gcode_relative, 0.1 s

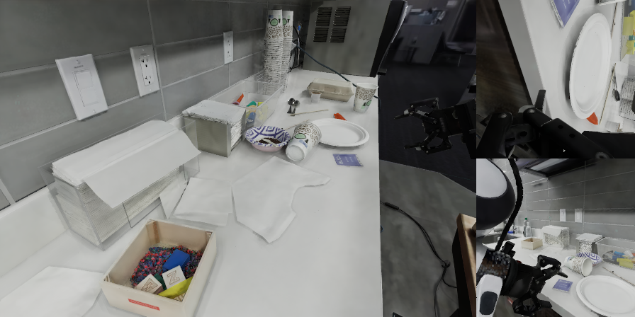R 332 -300 88, 81 -14 -57, 55 -12 82, 88. Camera 390 501 398, 45 -71 -54, -84 -54 1

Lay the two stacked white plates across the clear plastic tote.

G4 P0
